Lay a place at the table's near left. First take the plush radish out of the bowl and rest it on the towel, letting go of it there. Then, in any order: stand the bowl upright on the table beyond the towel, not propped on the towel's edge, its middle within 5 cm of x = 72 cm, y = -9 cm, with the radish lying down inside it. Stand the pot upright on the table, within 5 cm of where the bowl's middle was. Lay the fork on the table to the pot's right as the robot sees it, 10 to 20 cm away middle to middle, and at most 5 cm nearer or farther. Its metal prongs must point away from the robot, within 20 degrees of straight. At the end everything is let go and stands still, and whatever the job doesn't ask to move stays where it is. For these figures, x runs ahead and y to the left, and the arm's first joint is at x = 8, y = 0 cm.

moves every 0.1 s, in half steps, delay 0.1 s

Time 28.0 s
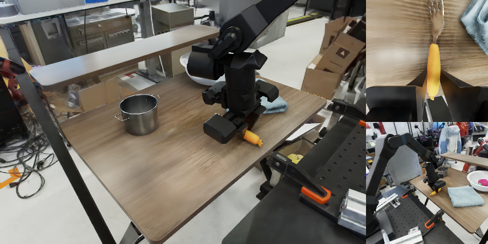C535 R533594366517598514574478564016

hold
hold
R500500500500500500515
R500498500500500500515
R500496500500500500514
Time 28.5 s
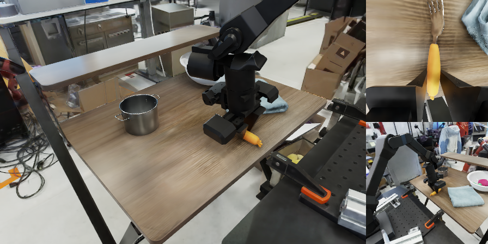C535 R533594366517598514574478564024

hold
R494466499
R490436499
R454422515507494513506
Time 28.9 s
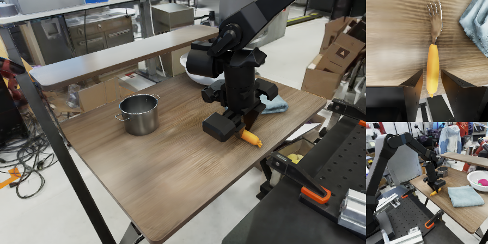C535 R532591366517598514574478564029

R425430530511490525506
R401446542518484538511
R397458546522482544508
R395468546523480547512
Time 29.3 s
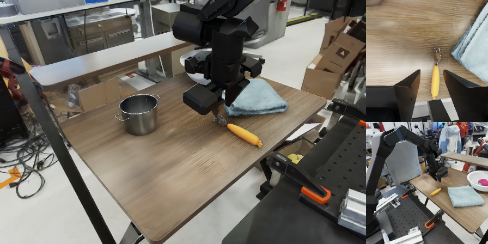C535 R517579372497597523572486568041

R397472546523480549506
R397474548523480547500
R394474550524480545500
R405476543517486534500
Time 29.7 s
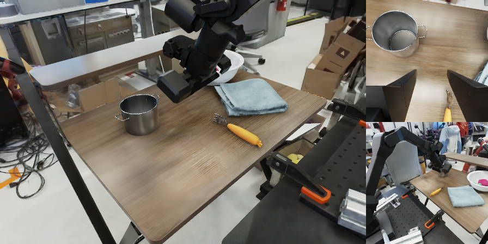C535 R496574381462586535565497576050

R418480536511490525500
R456486520507494513500
R485494507
hold
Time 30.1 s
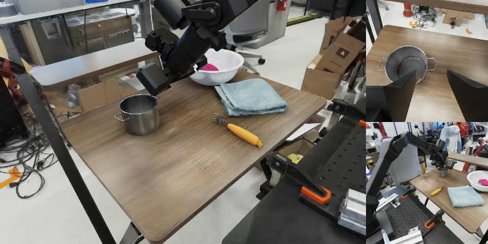C535 R483572387448577538560501580050

hold
hold
R476514518500498500500
R454528534500496500500
R456544534500494500500
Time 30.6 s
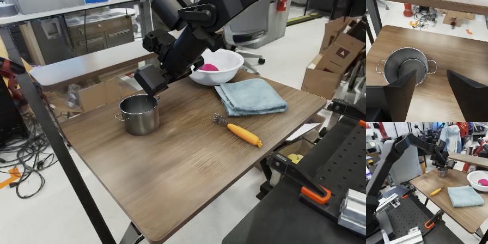C535 R480574390448577538559501581050

R467552525
R483544512
R491530507
R494512501502500500460
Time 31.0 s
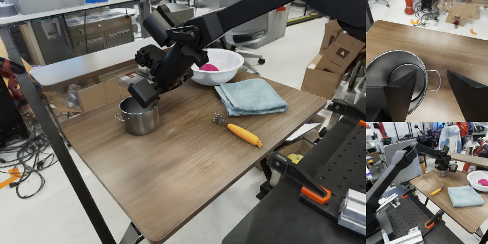C535 R475583394447577536557501582050

R496504502502500500460
R500500500500500500466
R500500500500500500475
R500498502500500500475
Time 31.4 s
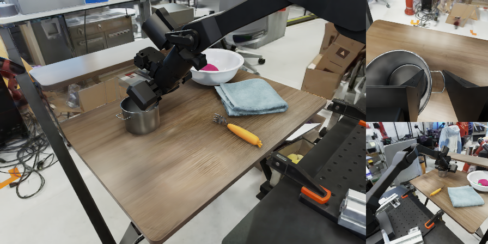C535 R474584394447577536557501582026

R502500502500500500475
R500484498
R502470498
R500450500
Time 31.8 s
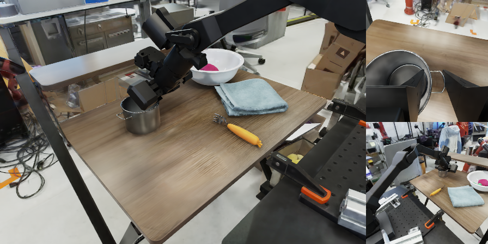C535 R475584394448577536557501582026

R500436500
R500456500
R500484500
hold
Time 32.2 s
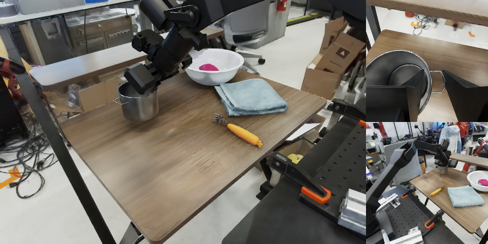C535 R474574394447577536557501582026

hold
hold
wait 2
R522496478
R545492456
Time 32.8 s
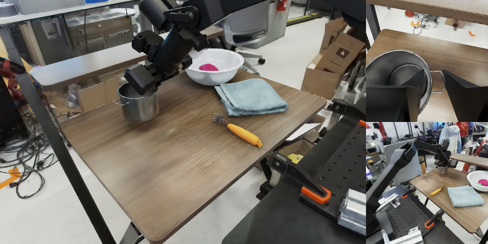C535 R475574393447577536557501582026

R572494429
R583494412
R592502405
R594510405
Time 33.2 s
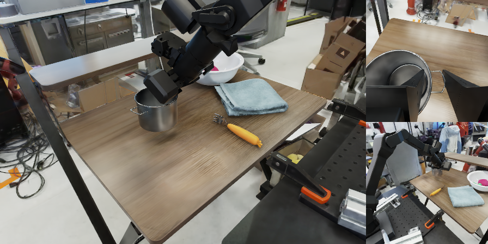C535 R489572379447577536557500582026

R587526412
R581540418
R554550445
R529552471498500500490
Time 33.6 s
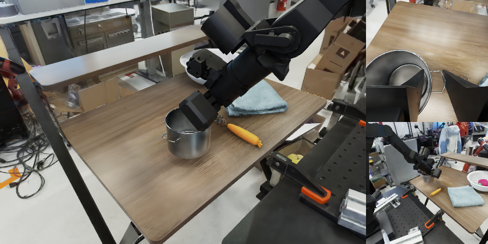C535 R506577362447577536557500582026

R509540493
R504532496
R500514500
R500504500
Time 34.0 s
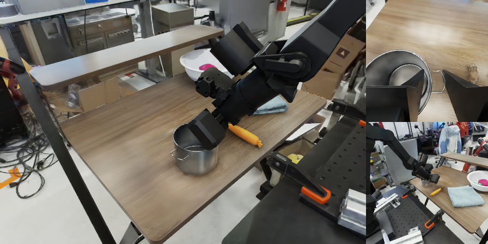C535 R508584359447577536557501582026

hold
hold
R500502500500500500525
R500500500500500500525
R502498500500500500524
